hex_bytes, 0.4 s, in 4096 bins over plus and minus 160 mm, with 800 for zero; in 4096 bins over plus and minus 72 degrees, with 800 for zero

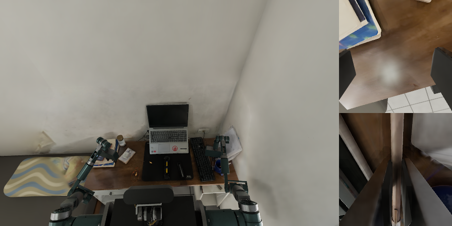R 364 1243 638, 5 99 -11, 98 -7 -21, 6. L -488 1130 581, 0 100 0, 95 0 -31, 62. Camera 1266, -1 71 70, 100 2 0

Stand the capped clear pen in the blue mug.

7F98684AF6ED95AA5AFFF800800800800800800390
